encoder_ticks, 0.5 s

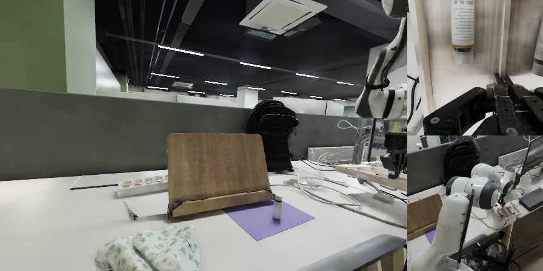R joints -52 42 -11 -93 10 132 -58, 325 -606 121, -2 1 -100, 18 98 0, 5. Camera 51 311 305, 92 -39 -10, -38 -92 5
1455,2523,1924,993,2165,3553,1391,5

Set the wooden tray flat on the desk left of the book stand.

1487,2415,1922,844,2159,3598,1404,0
